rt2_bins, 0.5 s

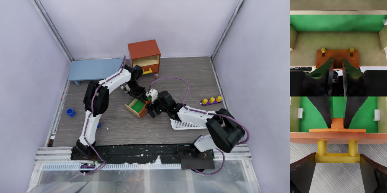R 260 -62 67, 50 60 -63, 77 -64 0, 68. L 298 -16 81, -26 -32 -91, 77 -64 0, 16. Camera -164 -24 929, 51 0 -86, -1 -100 -1

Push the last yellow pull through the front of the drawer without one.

0 128 129 129 129 127 129 181 129 129 127 128 128 128 255
